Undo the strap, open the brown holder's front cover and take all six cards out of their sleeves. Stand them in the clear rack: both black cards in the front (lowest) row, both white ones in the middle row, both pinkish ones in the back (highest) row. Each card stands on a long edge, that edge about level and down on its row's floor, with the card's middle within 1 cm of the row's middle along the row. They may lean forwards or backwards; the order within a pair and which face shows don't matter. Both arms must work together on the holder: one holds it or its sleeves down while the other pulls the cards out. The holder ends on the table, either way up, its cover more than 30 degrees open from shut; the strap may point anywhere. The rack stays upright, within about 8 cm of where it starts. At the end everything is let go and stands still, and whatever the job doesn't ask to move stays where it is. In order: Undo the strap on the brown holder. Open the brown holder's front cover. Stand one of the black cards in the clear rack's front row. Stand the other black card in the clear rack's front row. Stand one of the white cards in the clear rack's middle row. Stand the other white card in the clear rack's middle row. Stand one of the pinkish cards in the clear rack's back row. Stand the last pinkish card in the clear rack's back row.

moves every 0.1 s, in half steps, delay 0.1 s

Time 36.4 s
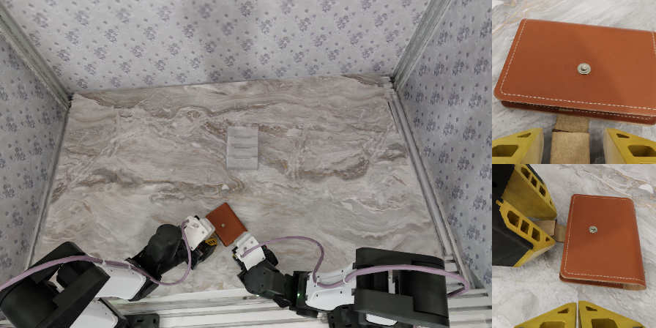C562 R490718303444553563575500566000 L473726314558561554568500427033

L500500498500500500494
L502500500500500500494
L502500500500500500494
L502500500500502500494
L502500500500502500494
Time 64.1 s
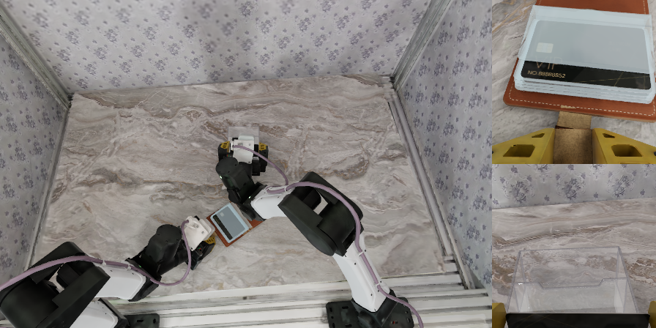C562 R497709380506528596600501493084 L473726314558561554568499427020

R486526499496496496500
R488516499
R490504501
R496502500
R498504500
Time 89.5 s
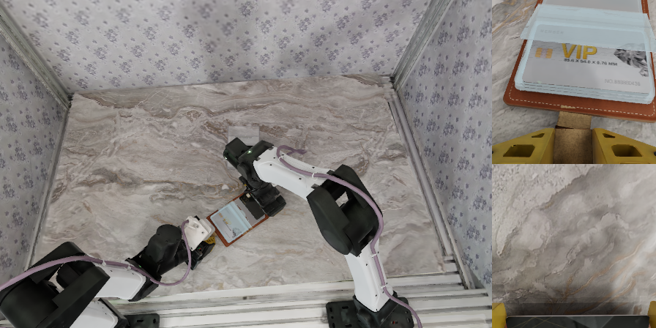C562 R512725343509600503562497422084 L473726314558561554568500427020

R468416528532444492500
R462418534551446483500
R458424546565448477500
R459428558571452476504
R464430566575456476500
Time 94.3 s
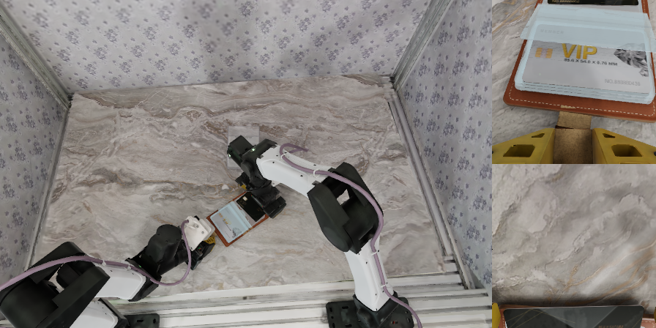C562 R508728340499600497565498424092 L473726314558561554568500427020

R498506504
R498502504
hold
hold
hold
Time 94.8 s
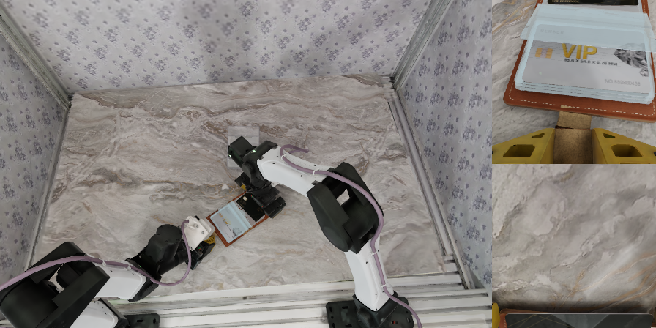C562 R508729341498600498566500425092 L473726314558561554568500427020

hold
R502498498500500498494
R502498498500500498494
R500500498500500498488
R500498498500500500489
R500498498500500500492
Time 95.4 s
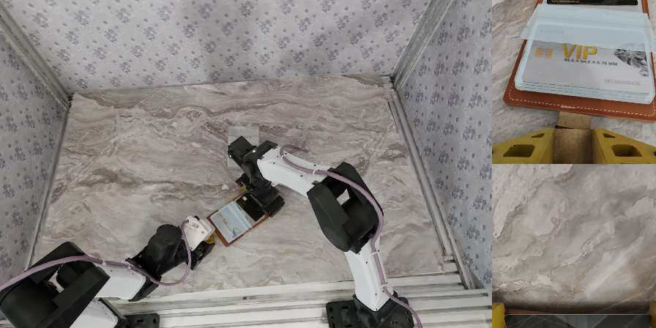C562 R508729341498600498566500425084 L473726314558561554568500427020

R500500498500500498494
R500500498500500498494
R500498498500500500504
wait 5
R502490498
R502480498
R504466500502498498500
R508450502502494496500
R515428513511486491500
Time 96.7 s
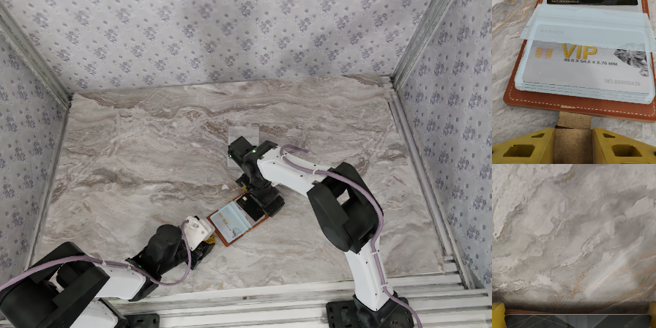C562 R508729341498600498566500425084 L473726314558561554568500427020

R519406523519478487500
R504404536537468482500
R492408544551462477500
R480420545561456473500
R467426548567454473500
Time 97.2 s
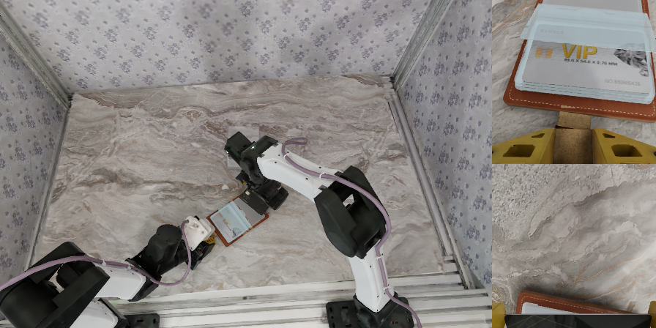C562 R509720344507599510576501435084 L473726314558561554568500427020

R465428558571456476500
R466428566575458476500
R462426570577458478500
R456420572579456480500
R452414572581456482500
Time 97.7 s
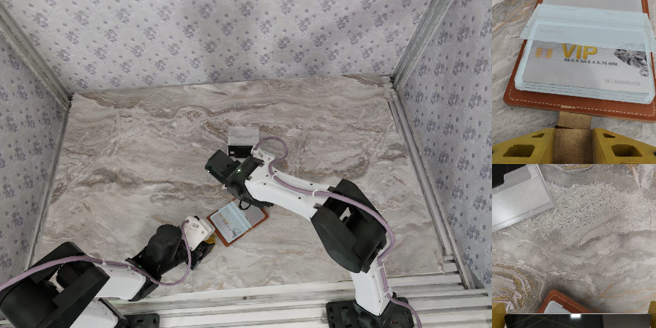C562 R504715349516587547593502464084 L473726314558561554568500427020

R448406573583456484500
R444400573585456484500
R440392571585458486500
R447396559568472496500
R458400546552484505500
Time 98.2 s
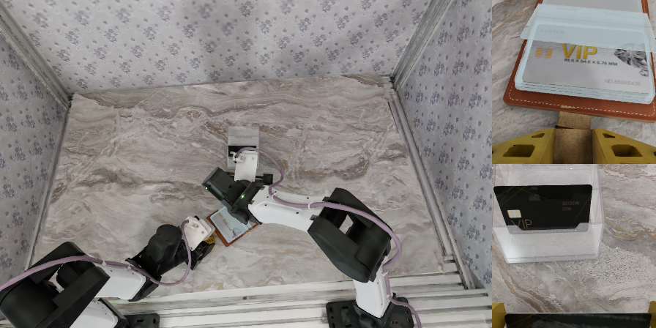C562 R498712357509564577600493494084 L473726314558561554568500427020

R466406536539494512500
R477422525529500512500
R483432517523502511500
R485436513521502513500
R485442511519502513500
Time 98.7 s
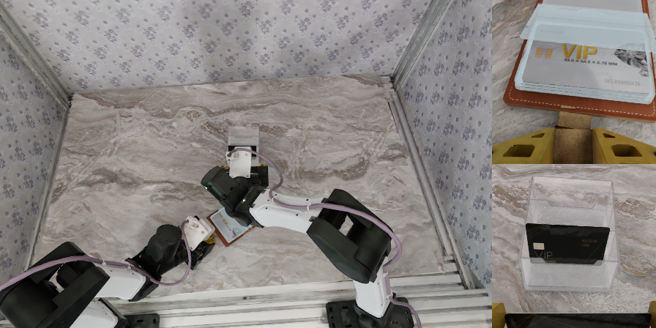C562 R496707360506556583600493497084 L473726314558561554568500427020

R487458509513502511500
R494482506508502506500
R496498502
R498504502
R498506500
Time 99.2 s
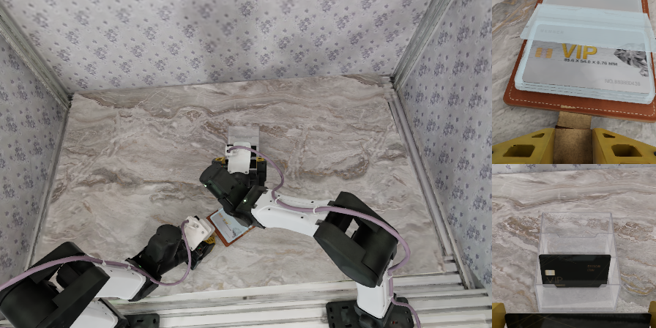C562 R494699361504549587600499495084 L473726314558561554568500427020

R498506500
R498506500
R498506500
R498506500
R498506500
R498506500
R498506500
R500500530508502508500
R503496558515506515500
R505492586525510521500
R511494603529512524500
R511486605531512526500
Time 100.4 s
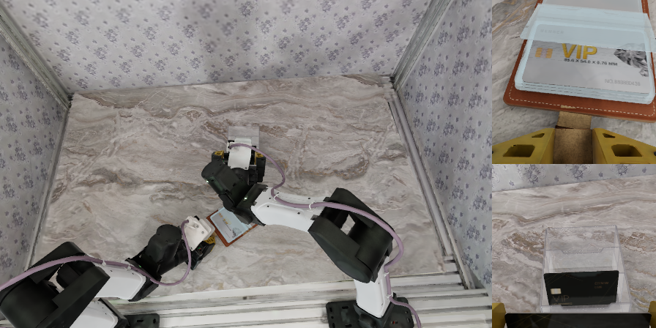C562 R495700369504542591599507492084 L473726314558561554568500427020

R505476600534510530500
R497486566527506523500
R494502536517502515500
R497516514510498509500
R502524506506500504500
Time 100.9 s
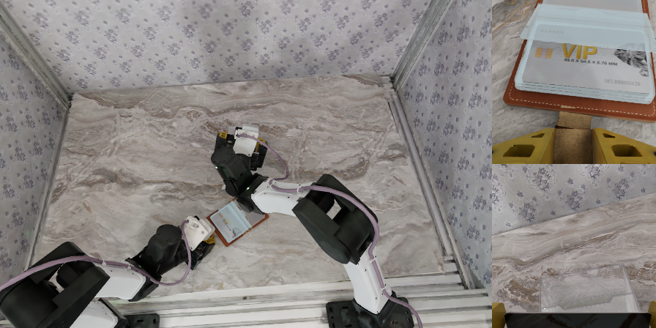C562 R495699380505531595597519489084 L473726314558561554568500427020

R504536500
R508548494
R512546495
R512536497
R516528497
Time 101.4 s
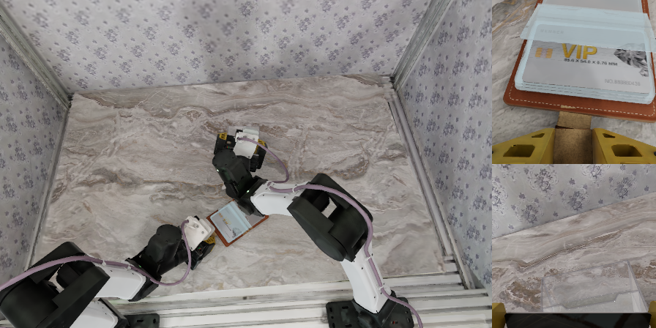C562 R495701380504529596597522489084 L473726314558561554568500427020

R522528497
R524532495498500494500
R524532497498498492500
R514530497499496486500
R506532496499496482500
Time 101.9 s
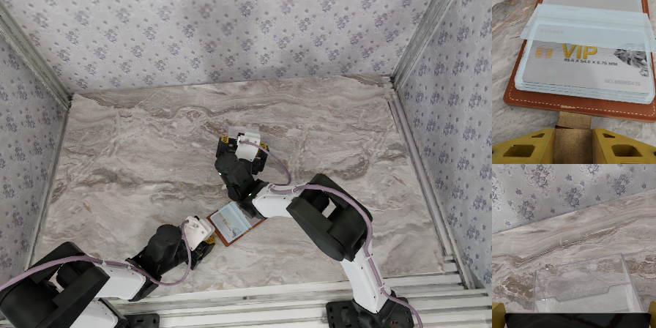C562 R496703379504529596597521490084 L473726314558561554568500427020

R500538496497494478500
R502548496497496476500
R500550494497494476500
R499558490495494472500
R497566488492494470500
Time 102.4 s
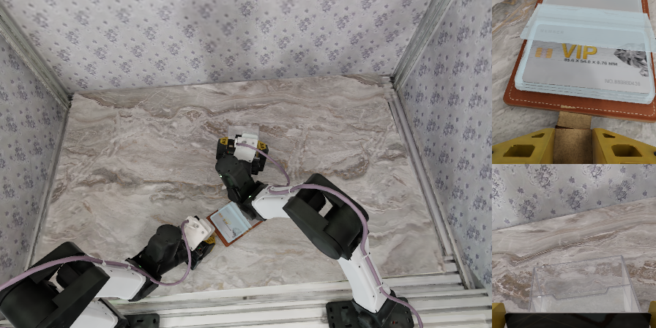C562 R495703379504525597599514492084 L473726314558561554568500427020

R497576484490492465500
R499576486486492469500
R501578486483492471500
R503578488481492471500
R503578488481492473500
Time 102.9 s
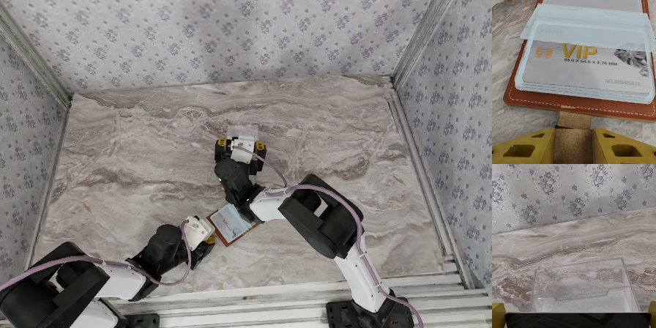C562 R495703379505521598599511492084 L473726314558561554568500427020

R505578488481492473500
R505580488481494473500
R505576488481494475500
R509574486479494475500
R513574487479496475500
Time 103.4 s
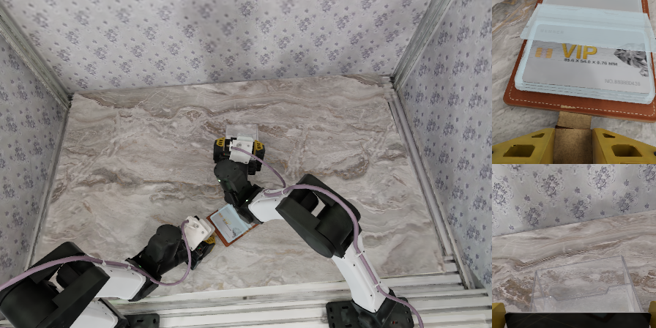C562 R494703379505520598599512493084 L473726314558561554568500427020

R513574487479496475500
R513574487479496475500
R513572487479496475500
R513572487479496475500
R513572487479496475500
R513572487479496475500
R513572487479496475500
R513572487479496475500
R500500500500500500500
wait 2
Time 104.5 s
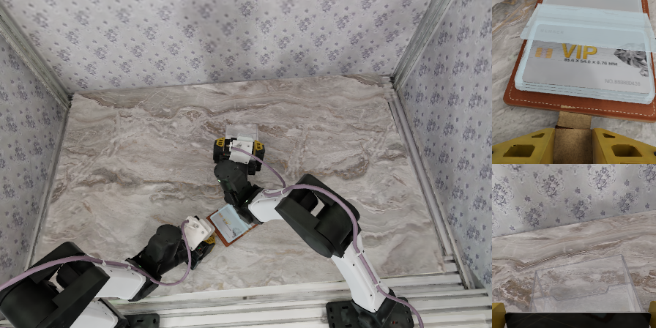C562 R493703379505519598599512493084 L473726314558561554568500427020

R498506500
R500502502494500502500
R502498504490500505500
R504492508487502511500
R508488508485504513500
R511484511483504513500
R512478509483504515500
R510476507487502511500
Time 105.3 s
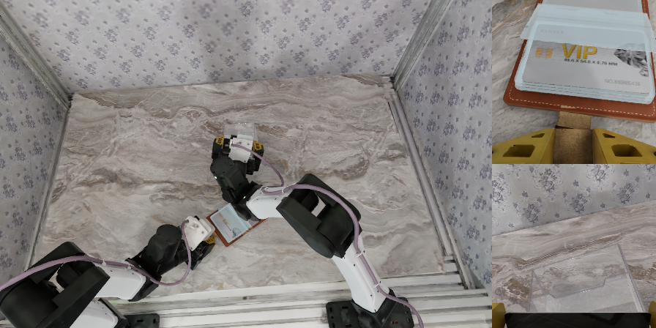C562 R493704380506524597598516490084 L473726314558561554568500427020

R510476505491500510500
R508474504496500508500
R508472504496500508500
R508472504496500506500
R508472504498498506500
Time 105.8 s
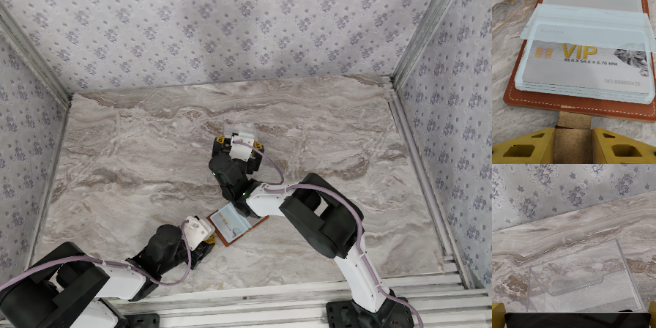C562 R493704380506528596598518489084 L473726314558561554568500427020

R506472504500498506500
R502476504502500506500
R500478502504500508500
R498478502506502508500
R496478504508502508500
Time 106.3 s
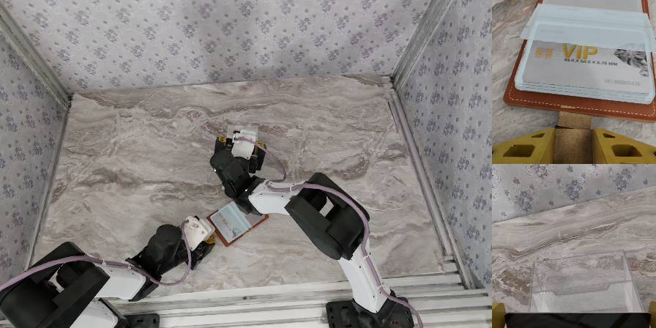C562 R494704380505533594598516489084 L473726314558561554568500427020

R498478504508502508500
R498480504508502508500
R498480504508502506500
R498480504508502506500
R498480504508502506500
R498480504506502506500
R500484502506502504500
R500488502
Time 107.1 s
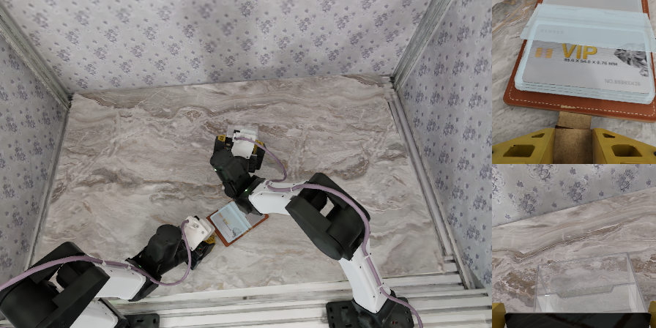C562 R494703380504532595598518490084 L473726314558561554568500427020

R502494502
hold
hold
hold
hold
hold
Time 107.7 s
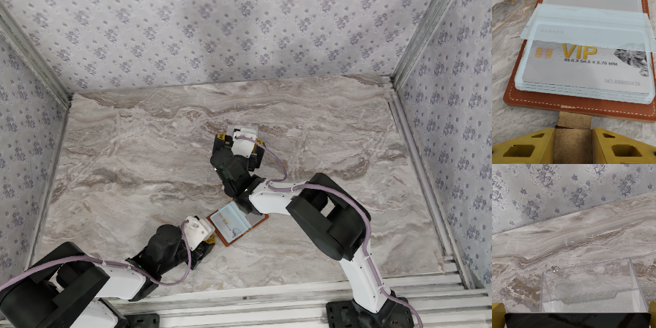C562 R494702381504530595597520490084 L473726314558561554568500427020

hold
hold
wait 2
R504508500500502500500
R510512501500506500500
R514516499500506500500
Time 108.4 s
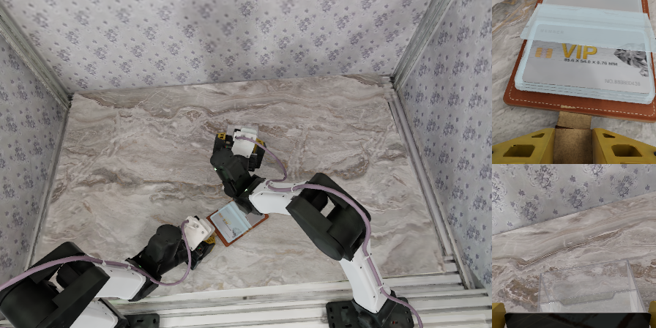C562 R494701381505530595597520489084 L473726314558561554568500427020

R518522497
R518526495
R520526495
R516518499
R512514503
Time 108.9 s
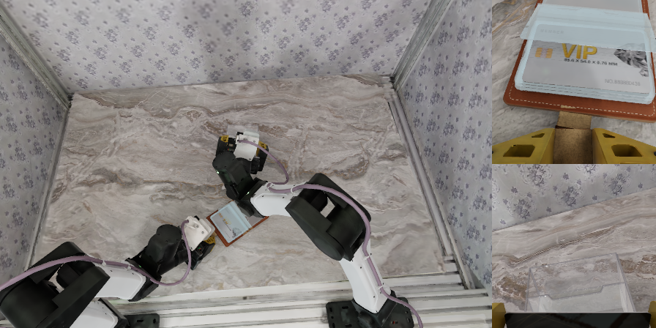C562 R497704379507530595597519487084 L473726314558561554568500427020

R508508504
R506508504
R508510502
R508510502
R506510502
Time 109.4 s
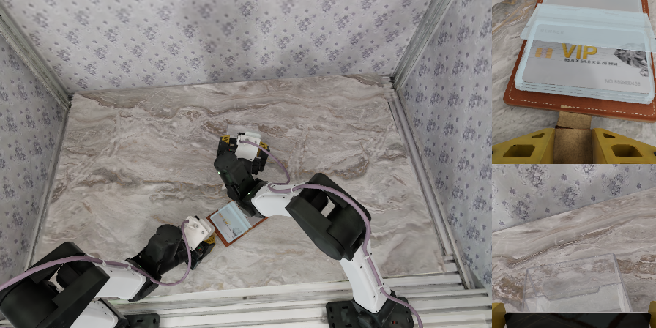C562 R497704380507529595597520487084 L473726314558561554568500427020

R504510502
R500508500
R500508500
R498510500
R498508500
R498508500
R500508500
R500508500
R498508500
R500508500
R498508500
R496514498498500494500
R492522496499498490500
R488524495499496486500
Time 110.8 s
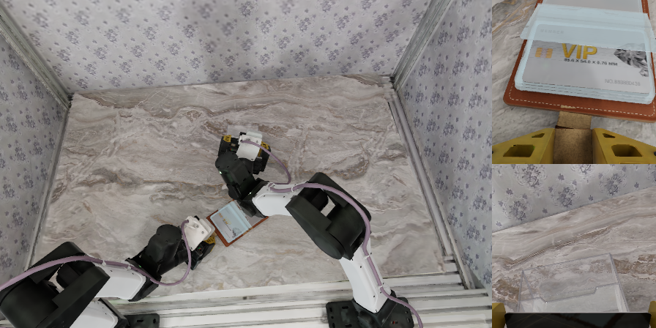C562 R498706380508530595597520486084 L473726314558561554568500427020

R486520493499496482500
R484516493501496480500
R484514493501496480500
R482514491501496480500
R478512491503494480500
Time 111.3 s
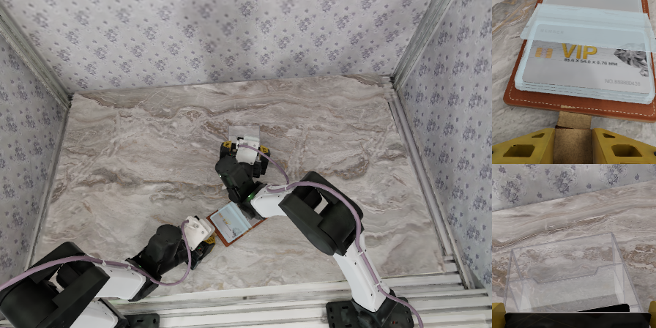C562 R498711380509531595599511488084 L473726314558561554568500427020

R477508489503494480500
R475514489501494480500
R475512489501494484500
R476510491499494488500
R476508491498494492500
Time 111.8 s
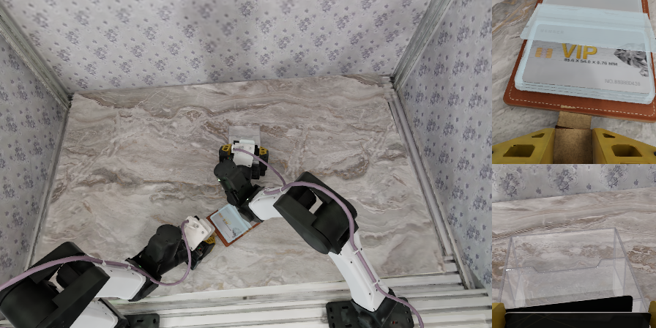C562 R497713379510529595599502488084 L473726314558561554568500427020

R478508491498494494500
R478508491498494494500
R478508491496494494500
R480508491496494494500
R484508493496496494500
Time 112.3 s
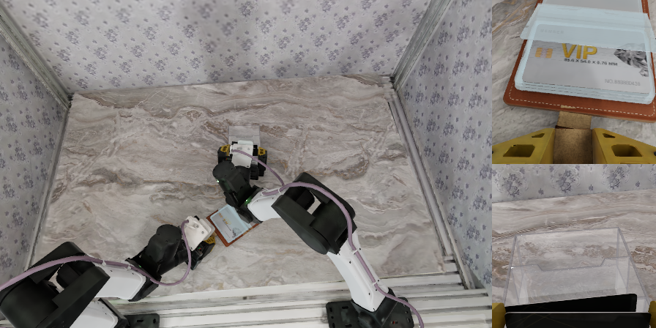C562 R495713379510528596599502490084 L473726314558561554568500427020

R492508496496498494500
R498508498496498496500
R502508498496498496500
R502508498
R502508498
R502508498
R504508498
R504508498
R504506498
R504506498
R504504498
R504504498
R504504498
R504504498
R504504498
R502504498
R504504498
R504504498
R502504498
R504504498498500498514
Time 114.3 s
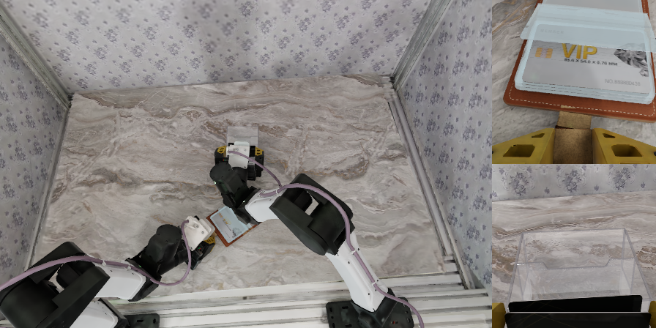C562 R494713378509528596600501490084 L473726314558561554568500427020

R502504498498500498509
R502504498498500498507
R502504500
R502504500
hold
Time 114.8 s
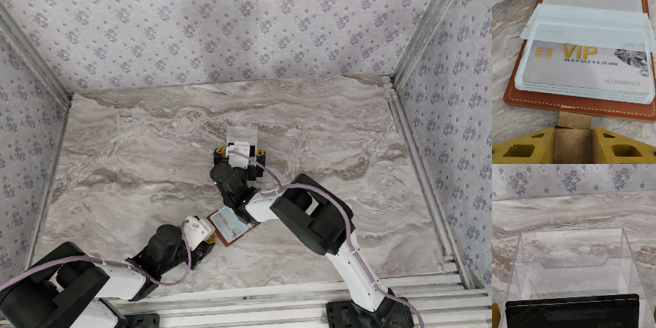C562 R494713378509528596600500490092 L473726314558561554568500427020

R500488492
R499474482
R498460460
R493446442
R490442419502496502500
R493436409502492506500
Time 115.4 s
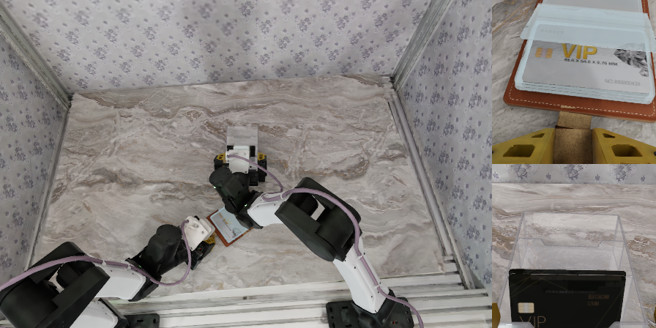C562 R495714371507535593600491495092 L473726314558561554568500427020

R499428412499486510500
R498414422499480516500
R494416426495474518500
R490426423491470516500
R484438419489466513500
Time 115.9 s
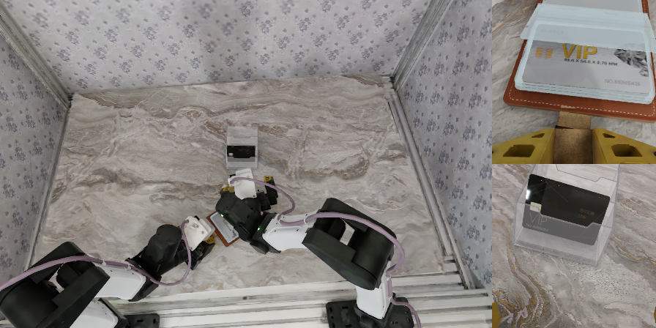C562 R500715349498550587596478515092 L473726314558561554568500427020

R482442419487464511500
R482446419485462509500
R482446419486462507500
R480448419484462507500
R480454419484462505500
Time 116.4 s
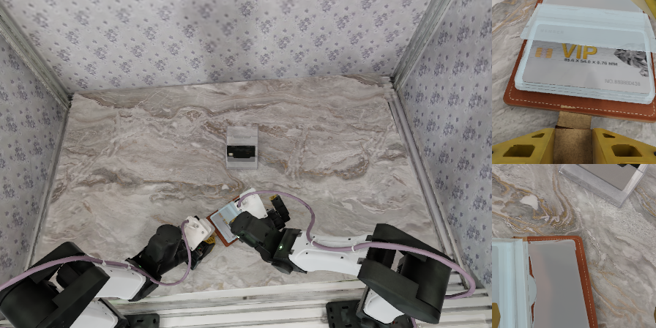C562 R503715328482567572586476545092 L473726314558561554568500427020

R467470450489472509500
R455484480495480512500
R439500519503492518500
R426510542507498520500
R425500550513504527500
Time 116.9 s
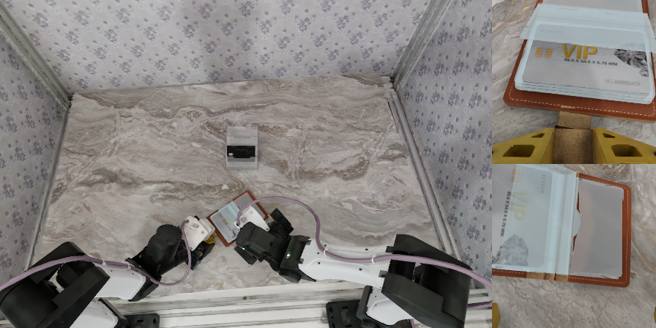C562 R504724316479581554572475565092 L473726314558561554568500427020

R419474556520506537500
R500500500500500500500
R500500500
R506490496
R506488498
